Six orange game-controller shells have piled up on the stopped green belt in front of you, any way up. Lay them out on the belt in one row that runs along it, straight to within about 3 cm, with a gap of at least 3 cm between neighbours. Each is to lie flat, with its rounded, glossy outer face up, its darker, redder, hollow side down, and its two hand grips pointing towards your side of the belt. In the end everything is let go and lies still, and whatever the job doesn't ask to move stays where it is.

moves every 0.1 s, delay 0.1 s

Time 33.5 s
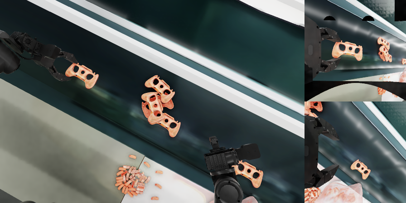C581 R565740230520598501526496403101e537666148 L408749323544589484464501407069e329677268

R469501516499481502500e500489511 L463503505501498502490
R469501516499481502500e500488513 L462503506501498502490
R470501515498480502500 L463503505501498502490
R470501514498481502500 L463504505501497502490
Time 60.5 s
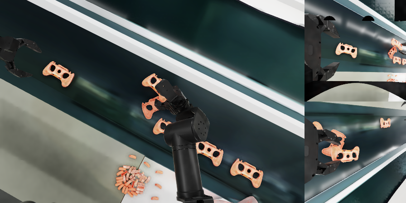C581 R510748295470589535574498567069e518667189 L374741328540591489470502405102e316662262

R464504497501495502490
R464503498502495502490
R462503498502495502490
R464504498501496501490
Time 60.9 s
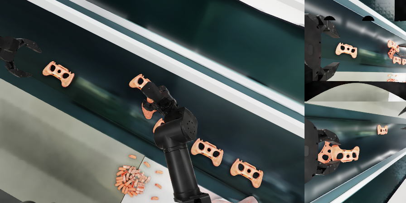C581 R496748295466587536569498572069e518669188 L374741328540591489470502405102e316662262

R463504497501495502490
R461503498501494502490
R462503498501495502490
R461503498502495502490e492513502
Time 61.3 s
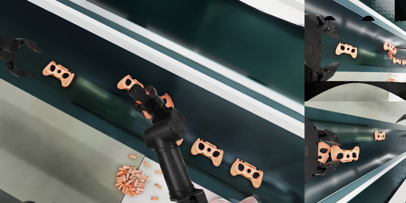C581 R483749295462586535565497576069e517671189 L374741328540591489470502405102e316662262

R462503498502495502490e492514502
R461504497501495502490
R461503498501495502490
R461502498502495502490
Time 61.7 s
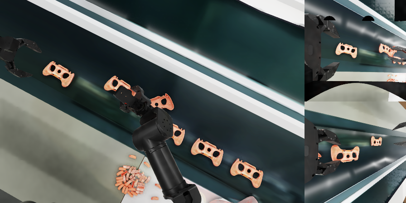C581 R468750294458584535560496580069e514675190 L374741328540591489470502405102e316662262

R462503498502495502490
R461503498501495502490
R461503498501495501490
R462503497501495501490
